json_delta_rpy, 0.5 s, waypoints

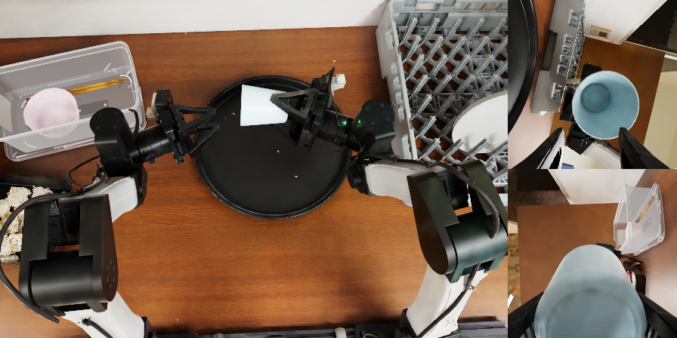R 420 -14 197, 37 93 4, -3 5 -100, 64. L 408 109 184, 38 -92 -4, 22 5 97, 41. Camera 28 47 893, 37 -2 -93, -5 -100 0

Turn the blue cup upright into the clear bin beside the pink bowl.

{"right": {"grip": 0.63}, "left": {"position": {"x": 12.5, "y": -67.0, "z": -20.3}, "rotation": {"roll": -0.2, "pitch": 1.3, "yaw": 1.7}, "grip": 0.43}}
